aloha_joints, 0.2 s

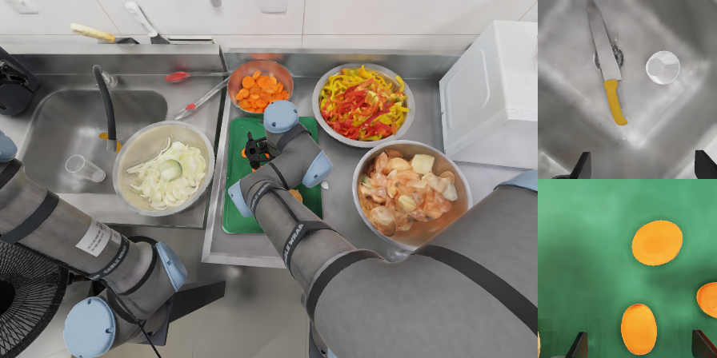R joints -52 -105 -122 -43 90 -68, 458 -96 238, 0 0 -100, 97 26 0, 87. L joints -42 -121 -69 -80 90 -175, 573 712 408, 0 0 -100, -67 74 0, 88. Camera 152 -118 1020, 32 7 -94, 8 -100 -5
[-0.739, -2.113, -1.210, -1.388, 1.568, -3.046, 1.00, -0.914, -1.834, -2.136, -0.747, 1.568, -1.182, 0.99]

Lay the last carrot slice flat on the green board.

[-0.739, -2.113, -1.210, -1.388, 1.568, -3.046, 1.00, -0.917, -1.827, -2.118, -0.772, 1.568, -1.184, 1.00]
